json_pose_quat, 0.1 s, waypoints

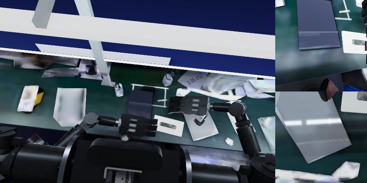R 374 -345 99, -65 34 -68, 75 38 -53, 117, tips -36 85 167, 67 208 225, 64 237 201, 63 256 169. L 236 -14 119, -64 -36 -68, -68 67 29, 102, tips -29 -95 160, 23 -202 202, 16 -227 177, 15 -244 145. Camera 22 -24 1405, 34 2 -94, 11 -99 2
{"right": {"position": [0.374, -0.345, 0.099], "rotation": [0.395, -0.552, -0.732, 0.068], "gripper": 0.117, "thumb": [-0.036, 0.085, 0.167], "index": [0.067, 0.208, 0.225], "middle": [0.064, 0.237, 0.201], "ring": [0.063, 0.256, 0.169]}, "left": {"position": [0.236, -0.014, 0.119], "rotation": [0.399, 0.404, -0.823, 0.022], "gripper": 0.102, "thumb": [-0.029, -0.095, 0.160], "index": [0.023, -0.202, 0.202], "middle": [0.016, -0.227, 0.177], "ring": [0.015, -0.244, 0.145]}}

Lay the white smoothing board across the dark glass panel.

{"right": {"position": [0.374, -0.346, 0.099], "rotation": [0.393, -0.552, -0.733, 0.070], "thumb": [-0.035, 0.086, 0.166], "index": [0.066, 0.208, 0.225], "middle": [0.063, 0.237, 0.201], "ring": [0.062, 0.256, 0.169]}, "left": {"position": [0.211, -0.034, 0.115], "rotation": [0.458, 0.417, -0.784, -0.023], "gripper": 0.108, "thumb": [-0.030, -0.094, 0.161], "index": [0.031, -0.207, 0.205], "middle": [0.025, -0.232, 0.180], "ring": [0.023, -0.249, 0.148]}}
